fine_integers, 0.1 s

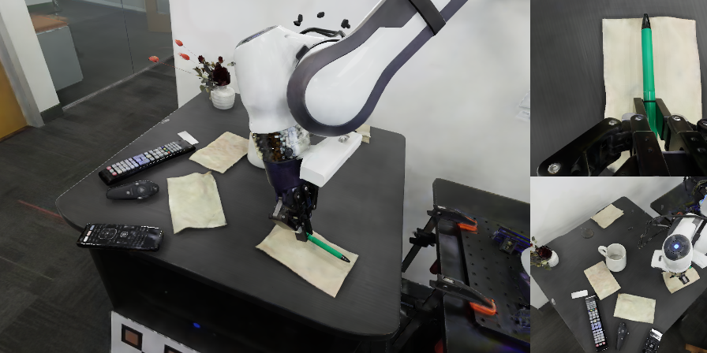R 475 126 41, -39 8 -92, 26 97 -3, 15. Camera 444 525 481, 22 -74 -63, -93 -35 9
47499,12610,4122,-3594,-27146,-380,1466

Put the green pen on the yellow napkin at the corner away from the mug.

48503,13088,2459,-3407,-27107,-701,0
